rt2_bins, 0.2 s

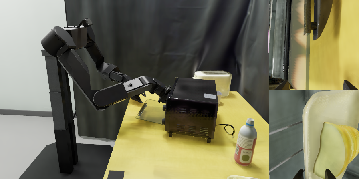R 621 -129 99, 82 -13 -56, 56 -7 83, 20. L 420 36 49, 63 -70 -35, -43 7 -90, 50. Camera 504 -1269 589, -10 93 -34, 99 10 0

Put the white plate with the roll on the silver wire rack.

0 114 129 136 128 127 128 102 128 128 128 128 128 128 128
